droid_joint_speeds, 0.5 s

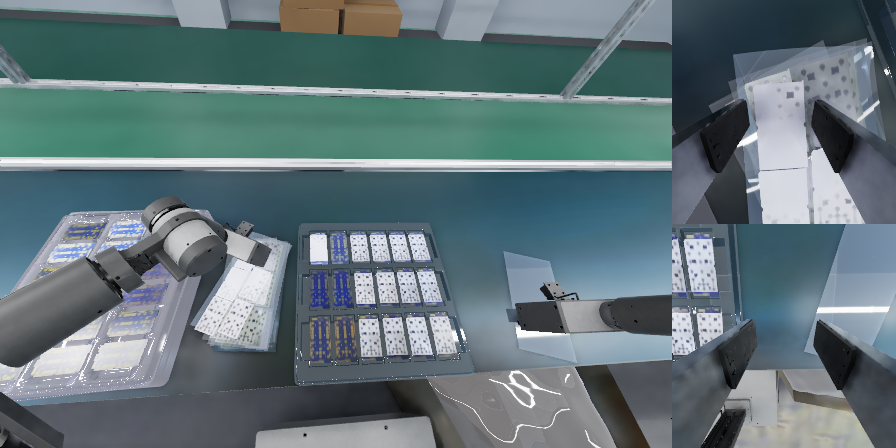R joints 143 -68 39 109 47 -113 -119, 397 -332 115, 25 -1 -97, -1 -100 0, 48. L joints -142 -81 156 -58 -42 64 -20, 603 246 31, 32 -14 -94, -44 -90 -1, 53. Camera 284 90 620, 55 -9 -83, -6 -100 7

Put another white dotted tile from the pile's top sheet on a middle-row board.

[0.00, 0.00, 0.00, 0.00, 0.00, 0.00, 0.00, 0.44, 0.05, -0.02, -0.10, -0.02, 0.08, 0.04, 0.03, 0.51]
